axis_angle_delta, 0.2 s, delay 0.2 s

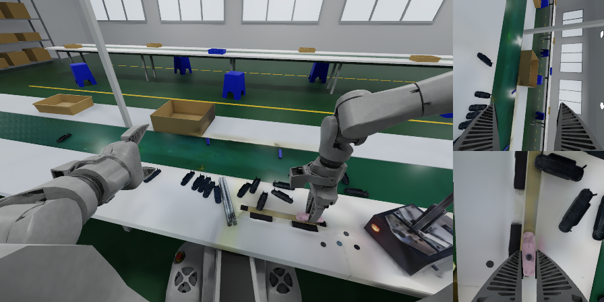R 143 -260 25, -1 -5 -100, 99 -13 0, 26. L 186 251 277, 94 0 -33, 33 3 94, 119. Base. Camera -236 26 577, 81 1 -59, 1 -100 0

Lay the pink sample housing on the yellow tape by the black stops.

right position: 0.2 0.6 0.7; rotation: 0.53 -0.27 -0.81 1.7; gripper: 2.0
left position: 0.0 0.0 0.0
base: 0.0 0.0 0.0
